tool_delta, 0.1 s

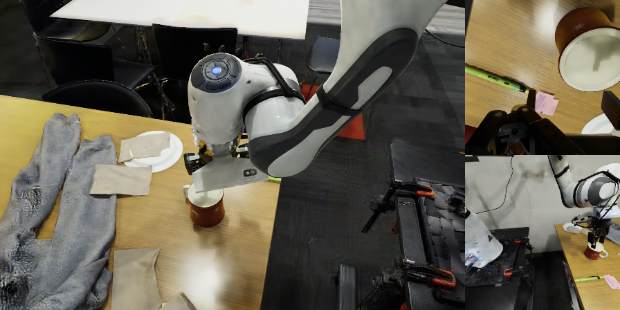R -35 544 467, -4 96 29, -98 2 -20, 71. Camera 683, 0 72 69, 100 0 0

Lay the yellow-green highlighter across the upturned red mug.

R500472502492518472494
